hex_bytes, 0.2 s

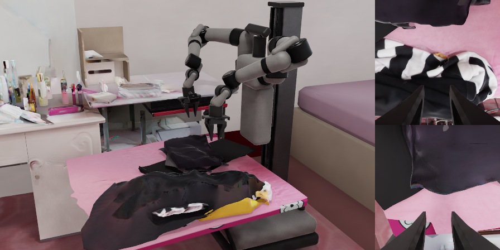R 20 640 1900, 14 98 -15, -97 10 -23, 29. L 113 637 1592, -2 98 -19, 97 6 25, 29. Camera 825, 0 34 94, 100 0 0

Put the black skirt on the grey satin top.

done
